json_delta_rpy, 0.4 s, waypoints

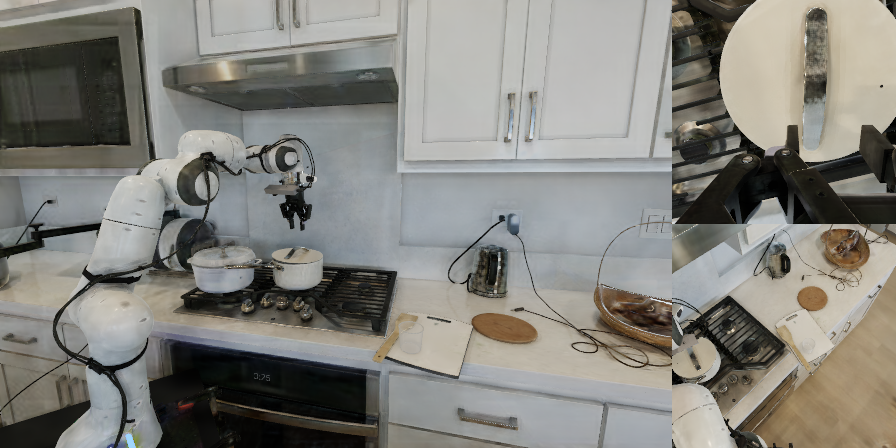R 607 315 279, 7 4 -100, -45 89 0, 45. Camera 54 -817 515, 54 83 -18, 84 -55 -1

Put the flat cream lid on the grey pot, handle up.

{"arm": {"position": {"x": -1.0, "y": -0.5, "z": 2.4}, "rotation": {"roll": 0.2, "pitch": 0.0, "yaw": 0.3}}}
